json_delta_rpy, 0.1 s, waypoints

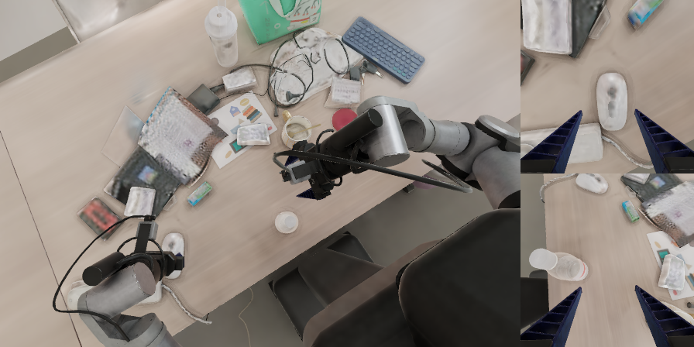R 305 -22 163, 9 57 -82, 99 -17 -1, 81. L 330 379 78, 20 -11 -97, -55 -83 -2, 82. Camera 248 114 928, 15 -10 -98, -53 -85 0

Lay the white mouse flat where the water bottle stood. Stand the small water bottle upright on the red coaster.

{"right": {"position": {"x": -0.4, "y": 0.2, "z": 0.0}, "rotation": {"roll": 0.0, "pitch": -0.1, "yaw": 0.1}, "grip": 0.80}, "left": {"position": {"x": -9.7, "y": -6.2, "z": -6.2}, "rotation": {"roll": -0.3, "pitch": 1.5, "yaw": -1.0}}}
